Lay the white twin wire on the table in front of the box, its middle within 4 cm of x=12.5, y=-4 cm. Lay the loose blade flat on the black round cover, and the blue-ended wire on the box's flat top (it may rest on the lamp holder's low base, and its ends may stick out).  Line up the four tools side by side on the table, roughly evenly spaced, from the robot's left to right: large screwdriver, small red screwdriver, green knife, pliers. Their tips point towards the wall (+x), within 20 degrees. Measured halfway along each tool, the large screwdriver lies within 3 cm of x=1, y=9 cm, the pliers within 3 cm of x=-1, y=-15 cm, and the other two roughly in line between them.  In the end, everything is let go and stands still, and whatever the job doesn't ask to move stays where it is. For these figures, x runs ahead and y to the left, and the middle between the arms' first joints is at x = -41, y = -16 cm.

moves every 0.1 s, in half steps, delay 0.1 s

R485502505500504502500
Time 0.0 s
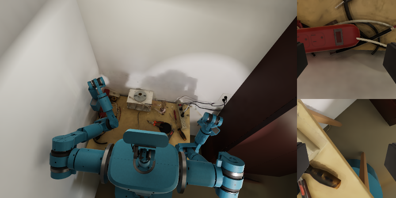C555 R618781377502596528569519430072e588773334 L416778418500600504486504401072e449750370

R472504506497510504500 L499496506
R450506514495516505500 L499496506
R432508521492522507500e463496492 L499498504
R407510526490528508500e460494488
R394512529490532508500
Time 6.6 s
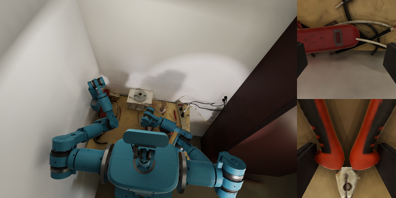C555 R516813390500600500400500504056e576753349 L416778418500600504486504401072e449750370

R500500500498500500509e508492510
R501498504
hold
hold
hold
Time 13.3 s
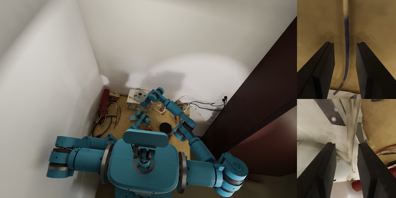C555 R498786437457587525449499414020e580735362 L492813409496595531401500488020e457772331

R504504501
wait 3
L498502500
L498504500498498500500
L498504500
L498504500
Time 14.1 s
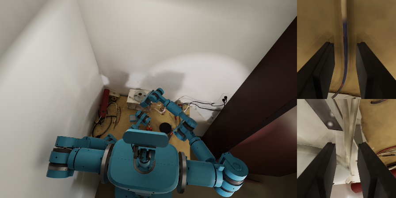C555 R499786438457587526448500414020e580734363 L491814409496595530401500487020e457772331

L498504500
L498504500
L498504500
L498504500
L500504500e508498491
L500504500e510498492
L500500500
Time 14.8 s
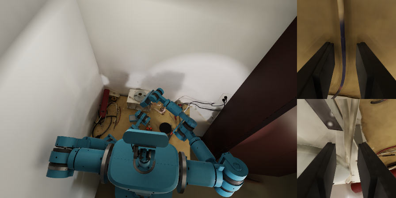C555 R499786438457587526448500414020e580734363 L491815409496595530401500487020e457772330

L500500500
hold
hold
L500502500500500500481
L500502500500500500481
L500502500500500500492
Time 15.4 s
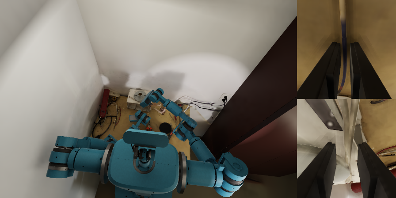C555 R499786438457587526448500414020e580734363 L491815409496595530401500487002e458772330

hold
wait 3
R498502500498498498500
R500504500
R498502500
R500504500
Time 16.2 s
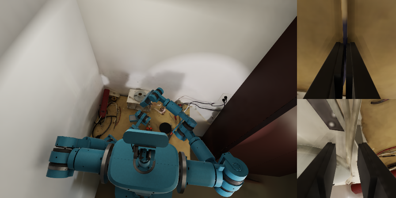C555 R499786438458587525449500414020e580733363 L491815409496595530401500487002e458772330

hold
R500504500e509494504
R500506500e511494506
R504506501
R500500500
hold
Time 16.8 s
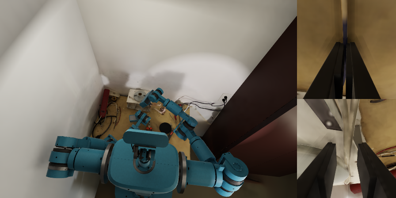C555 R498786438457587525449500414019e581733364 L491815409496595530401500487002e458772330

R502500498
R502500498
hold
R500500500500500500481
R500502500500500500481
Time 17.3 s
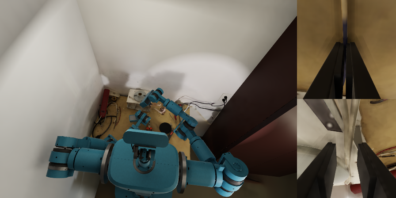C555 R499786438458587525449500414008e581733364 L491815409496595530401500487002e458772330

R500502500500500500493
hold
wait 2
L500484498
L499470496
L490448498500494498499
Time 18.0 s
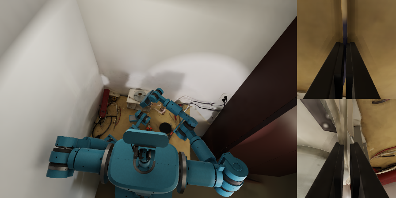C555 R498786438458587525449500414005e581733364 L491814408496595529401499487002e458772330

L480432496502490498499
R502488498 L453428498505472495499
R505474497 L429432499508456491499
R503468486506494499496 L425434509510446490499e490498520
R501468476513486497496 L427432518511440488499e486494536
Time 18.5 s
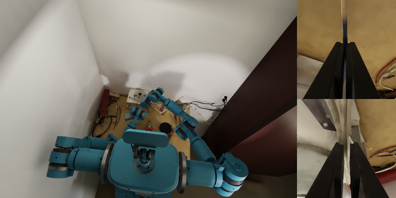C555 R499783436458587526450501413005e583734363 L479796408492595531408505461002e461769332

R512494451520478494496 L443438529512452490499
R521514431526474491496 L459448530510460492499
R536538424524476493496 L472464525508472493499e486488540
R546550424522480494496 L484474519505482495499e475494540
R527564448522482492496 L489484514502492498499
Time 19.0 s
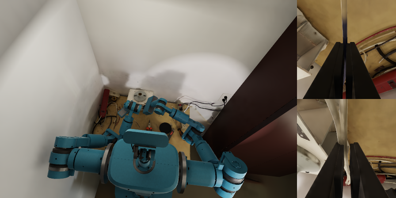C555 R505786419456583536470524408005e596747358 L466783414486593535431516429002e459766340

R499572473520482492496 L497494505
R474576497516484493496e483540466
R461578512514486493496e465530472 Le484504509
R461566512509490496496 Le481504510
R470556514507494497496
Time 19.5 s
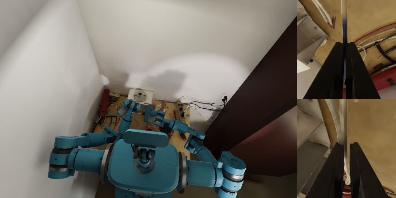C555 R500805419456580542485539409005e598757350 L466782415486593534432516429002e456766344

R481540512
R488528508
R493516505
R495510503
R498504502500500500514e502490509
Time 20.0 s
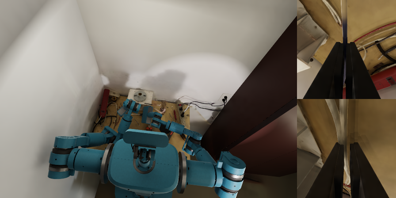C555 R497812422456579543486541410005e594758349 L466782415486593535432517429002e456766344

R500500500500500500512e506490509
R502498502500500500505
hold
hold
hold
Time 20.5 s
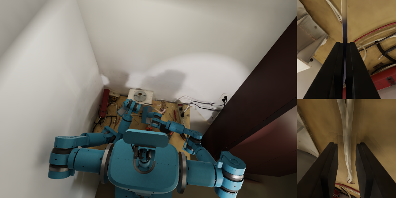C555 R496812421456579542486541410017e596757350 L466782415486593535432517429002e456766344

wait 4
R508488493
R513476486
R526456483498500500540
R537440479494500501540
R553418491484500501540
R566404499475500501528
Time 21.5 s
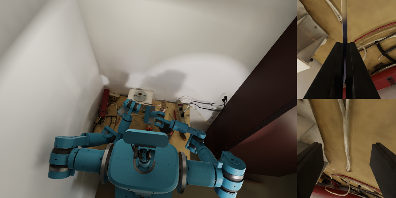C555 R505800416456583536487533407060e602753354 L466782415486593535432517429002e456766344

R573394521473500503512
R576396536471500502500e514436542
R569410551473500501500e492440537
R554428554477500501500
R546442554484502501500
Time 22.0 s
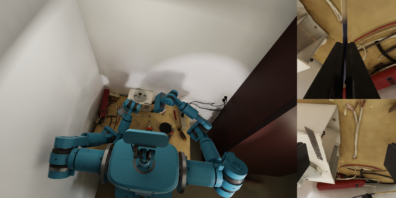C555 R523777425456589513487509401071e606738364 L466782415486593535432517429002e456766344

R537454549485502501500
R525468536490502500500e472460517
R517476526494500501500e456488505
R504488511
R496496501
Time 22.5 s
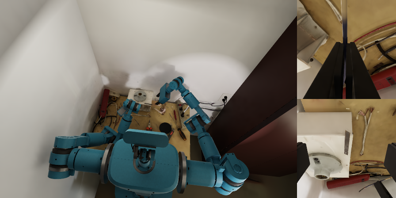C555 R530769433455589506487500401071e601728369 L466782415486593535432517429002e456766344

hold
hold
hold
R489504506498502500460
R477506512498502500460
R456516507500502500467
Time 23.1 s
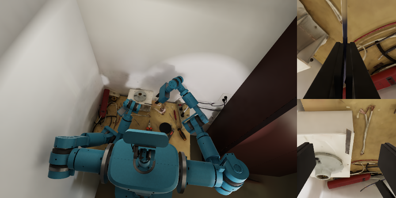C555 R528770435456589506486500401044e596728368 L466782415486593535432517429002e456766344

R440526502500504500482
R435536497500504500493
R431542496500504500500e457498491
R446544503e460490494
R465544511498502500500
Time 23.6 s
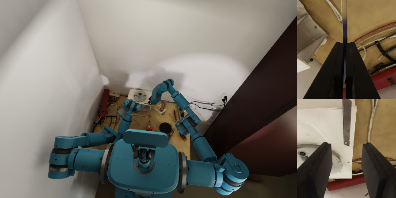C555 R512779436456589508482500402027e584728367 L466782415486593535432517429002e456766344

R480536506
R492528500
R498520500
R500512498
R500506498
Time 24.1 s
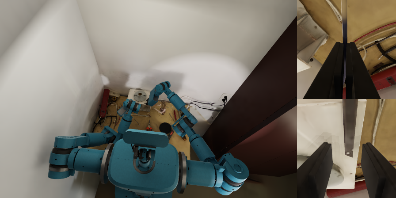C555 R510785437455589507481499402027e580727366 L466782415486593535432517429002e456766344

hold
hold
hold
R500500502502500498500
R500504502
R500506500
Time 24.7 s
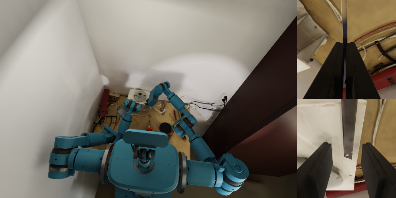C555 R510786437456589508482500402027e579728366 L466782415486593535432517429002e456766344

R500506500
hold
R500504500
hold
R500504500502500500473
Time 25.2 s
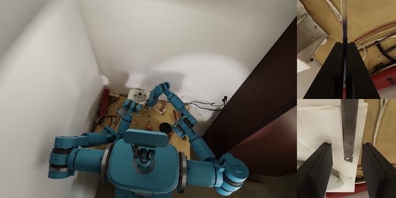C555 R510787437456589508481500402027e580728365 L466782415486593535432517429002e456766344

R500502500502500500473
R500502500500498500485
R506504501500500498493
R502496498500500500493
R502506500500500498493
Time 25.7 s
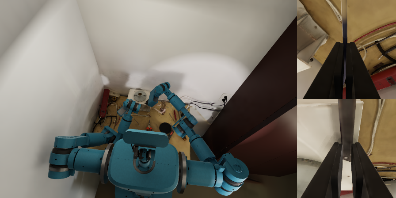C555 R510786436455589508482500402008e580729365 L466782415486593535432517429002e456766344

hold
hold
hold
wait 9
R502486498
R505472497
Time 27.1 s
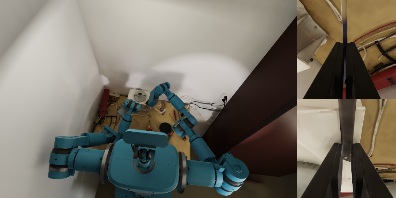C555 R510786436456589508482500402008e581729365 L466782415486593535432517429002e456766344

R520472484500502500493 L508498512500492500499
R533478468500504500493 L516496522500482498499
R555506444500508500493 L530490541499470496499
R568526426500510500493 L540486555499462494499e536442544
R579544414500510500493 L549480567499454494499e537422557
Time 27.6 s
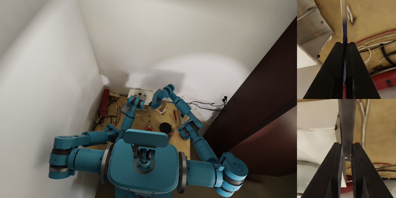C555 R520783425457590510477500403008e595742360 L472781423482593531449518416002e461757350

R578548410500510500493 L554478576499446494499
R580558410500510500493 L551480570501452496499
R578560410500510502493 L540482561502460498499
R572562417498510502493 L524494544502474500499
R564562426498510500493 L510506529502484500499
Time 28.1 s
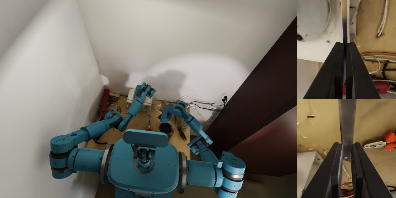C555 R540797402457589515469500405008e614765342 L483777440474594523488521403002e466738364

R544562446500508500493 L503510513500492500499
R529562461500506500493 L499508504
R510552480
R497540493e486518477
R494524499e484512487
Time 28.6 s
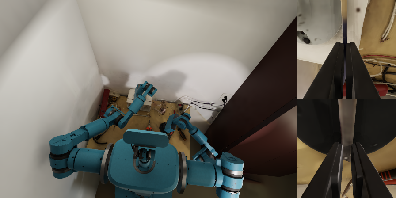C555 R546811394458589517464501407008e621774328 L484779441473594522491520403002e467734366

R494514499
R498506502500500500514
R500502500500500500512
R500500500500500500506
hold
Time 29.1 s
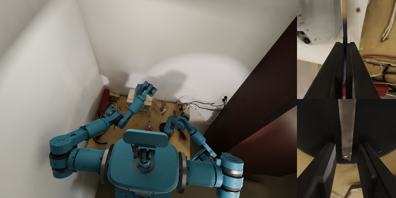C555 R546813394458589517464500407020e620776327 L484779441473594522491520403002e467734366

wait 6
L496512499
L495526497
L494530499
L494528501
L496518501e507510487
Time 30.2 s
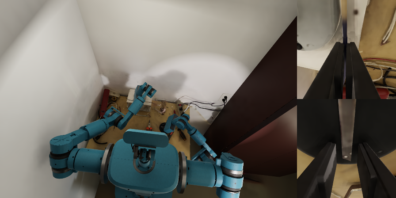C555 R546813394458589517464500407020e620776327 L483784441473594522491520403002e466737365

L498510502e511506488
L500506498500502498514
L500502500500502500510
hold
hold
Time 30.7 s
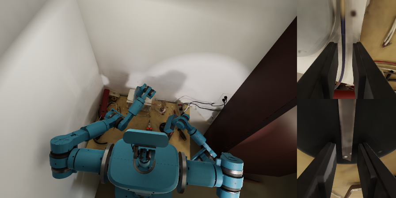C555 R546813394458589517464500407020e620776327 L482787441473594522490520403012e467738364

hold
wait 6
R505486497 L503486496
R511476494 L508472493
R517462489496506501500 L499458485498500498540
R522452484492514500500 L486448477497500495540
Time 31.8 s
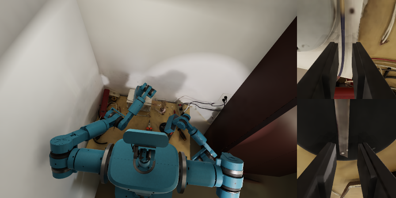C555 R548808391458590515462498407020e619775327 L482781439474594521490519402024e465739365

R517456479488528500540 L450458465494500491540
R512466474482540498540 L415468456490500488532
R507472469478548497540e444514494 L392484449489498485517
R505474466476554497525e430516492 L384490447489498485500e469544493
R498476463478558499509 L382498449489498485500e473536494
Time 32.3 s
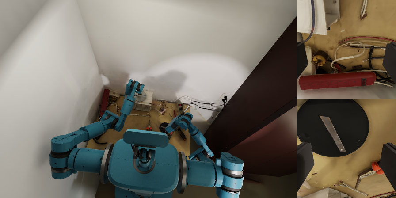C555 R552799384467594514429486431072e611776328 L460772428484598513491512401072e458746365

R499476463480558498500 L387502446487498483500
R501480464480558498500 L394506451489498485500
R501480464480558498500 L405508458490498488500e470516508
R501482464482558496500 L421508465492498490500e489506506
R501482464484560497500 L439508471492498490500
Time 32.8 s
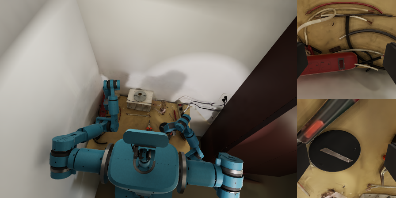C555 R554794376477597512404480478072e597778326 L436773416496600504492503400072e450752366

R499484463486560497500 L453508480495498493500
R499486463487560495500e459496491 L466504487496498497500e504496503
R501486465489556496500e469496493 L483502492e525488499
R505486468491552494500
R502490472493544496500
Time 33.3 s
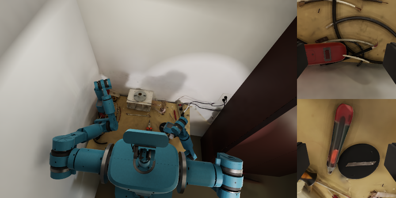C555 R556791366489599510408486536072e584777323 L427775412500600499493499400072e449752367

R498494479496534497500
R498496489498518500500e500500502 Le519492498
R499498496e512500509 Le519490498
hold
hold
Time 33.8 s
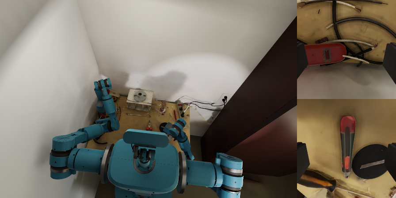C555 R555789362492599509417488555072e580777321 L427775411500600499493499400072e451751367

hold
hold
hold
hold
hold
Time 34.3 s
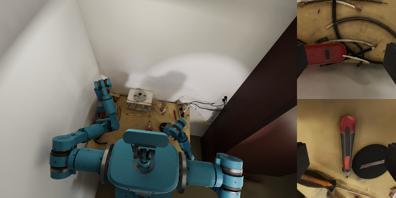C555 R555789362492599509417488555072e580777321 L427775411500600499493499400072e451751367

hold
R501510506498500498478
R503522513497500495478
R508538522495500495488
R510548529493502494500e550502516
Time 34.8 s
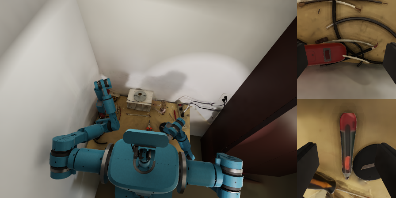C555 R556794365494600507417491555052e583778322 L427775411500600499493499400072e451751367

R514560531489502492500e557500522
R519566537490502490500
R513562527493502492500
R507556514495500495500
R505542505e529504498
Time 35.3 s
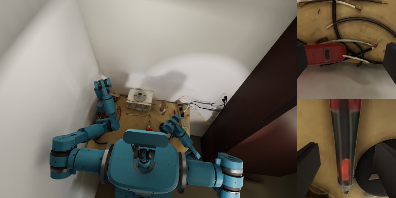C555 R558809373500600500417500556050e593778324 L427775411500600499493499400072e451751367

R504530501e531502500
R504518501
R502510498
R500504500500500500460
R500502500500500500460
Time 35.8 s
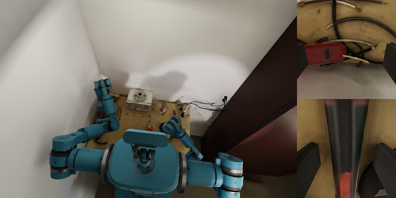C555 R559814373500600500417500556038e596779324 L427775411500600499493499400072e451751367

R500500500500500500462
R500500500500500500474
R500500500500500500475
R500500500500500500475
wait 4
R500486500
R500472500
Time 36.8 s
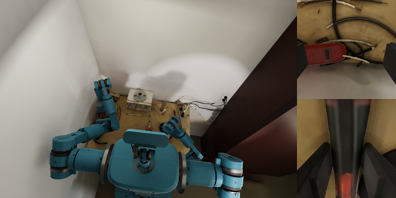C555 R559814373501600499417501556026e596778324 L427775411500600499493499400072e451751367

R491454502
R483442505502498500490
R448448516502488502490e474468548
R419460526501480504490e466458554
R401472533502476502490
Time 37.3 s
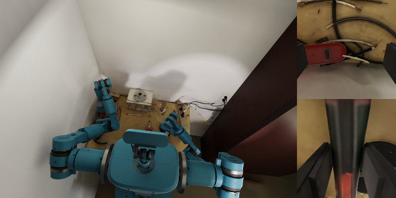C555 R549801375499600500413500550026e588772333 L427775412500600499493499400072e451751367

R385482533502474502490
R381490534501474504490
R381496534501472504490
R382504535502472502490e467428559
R383508533504474503490e487402581
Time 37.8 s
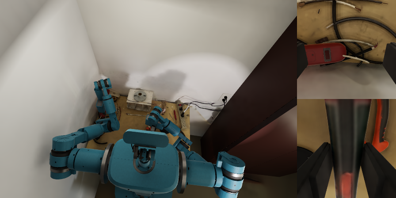C555 R516800384495600499403495526026e575756345 L427775412500600499493499400072e451751367

R405514535504478501490
R417522534504480501490
R444536525504486499490
R473546521503492496490
R490542510
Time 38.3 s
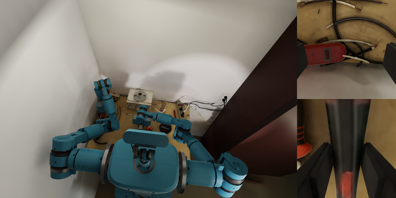C555 R496809389493600499401493511026e571734360 L427775412500600499493499400072e451751367

R503530513e494492501
R500522500
R502512500e499510496
R500504500500500500514e501512496
R500500502500500500514
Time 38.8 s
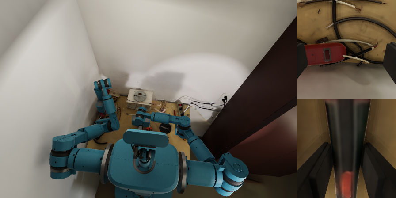C555 R497814391494600501401494510029e570728362 L427775412500600499493499400072e451751367

R500500500500500500510
Re501512496
Re501514494
hold
hold
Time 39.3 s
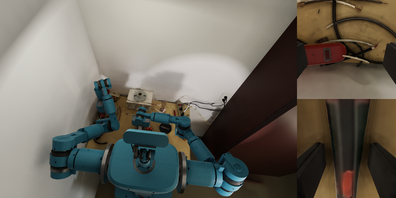C555 R497814391494600500401494510040e570728361 L427775412500600499493499400072e451751367

hold
hold
hold
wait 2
R502486500
R504470501
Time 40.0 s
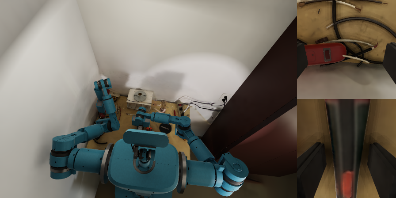C555 R497813390494600500401494510040e572729362 L427775412500600499493499400072e451751367

R520452502502500500533e529510506
R538442504504498499533e547520510
R571450504508496500521
R601458513512494500505
R625466518513494499500e617552498
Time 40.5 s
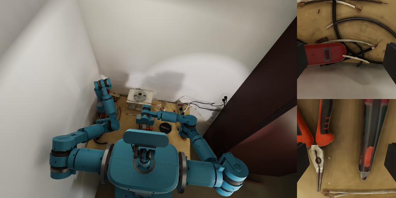C555 R511800391495600506400494506072e586731364 L427775412500600499493499400072e451751367

R632470515515494497500e610570480
R629482508513494499500
R632484513513494499500
R636488514515494497500e603558456
R636492514515494497500e594568442
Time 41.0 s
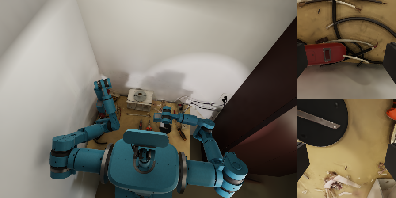C555 R547793396497598521400498498072e616741360 L427775412500600499493499400072e451751367

R617502506511496498500
R610500511511496496500
R592502509509496498500e563532454
R576502508507498497500e543538452
R551504500504498499500
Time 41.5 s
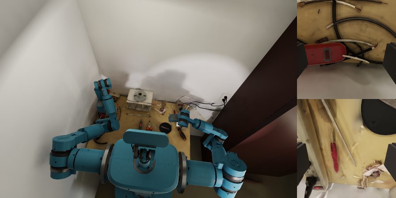C555 R573793398498596529400500493072e635751349 L427775412500600499493499400072e451751367

R538502502
R520502500
R506500501e500510492
Re495510495
hold
